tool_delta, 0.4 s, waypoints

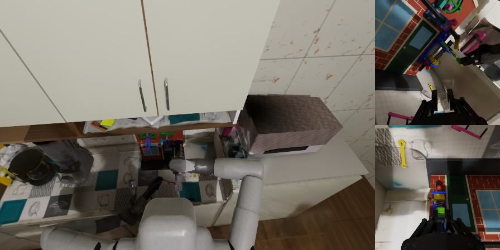R -32 1019 551, -3 86 52, -100 0 -7, 12. L -140 1079 477, 55 -4 83, 57 -70 -42, 18. Camera 1231, 2 77 63, 100 -2 0

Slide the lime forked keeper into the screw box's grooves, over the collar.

R490499503500499500488 L500500500500500500499
